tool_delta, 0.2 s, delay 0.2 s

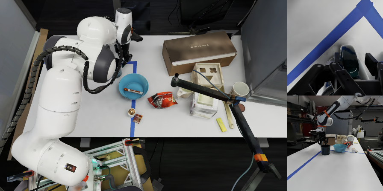R -131 948 730, -10 99 -13, 69 -2 -72, 49. Camera 1012, 0 89 45, 100 0 0

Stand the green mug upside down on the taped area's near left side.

R506497524501502500499
